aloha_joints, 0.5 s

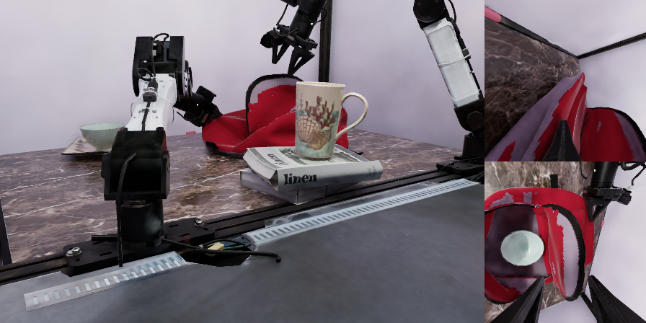R joints 38 116 123 -70 4 -68, 405 -137 229, 41 20 -89, 88 15 44, 63. L joints -29 158 136 -6 38 -52, 568 -21 88, 33 -87 -36, -21 -44 87, 0. Camera -552 563 269, 83 -49 -25, -51 -86 -1
[-0.500, 2.753, 2.382, -0.099, 0.656, -0.902, 0.00, 0.659, 2.020, 2.149, -1.220, 0.078, -1.188, 0.67]

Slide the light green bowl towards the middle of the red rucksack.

[-0.500, 2.753, 2.382, -0.099, 0.656, -0.902, 0.00, 0.604, 2.172, 2.257, -1.088, 0.054, -1.236, 0.68]
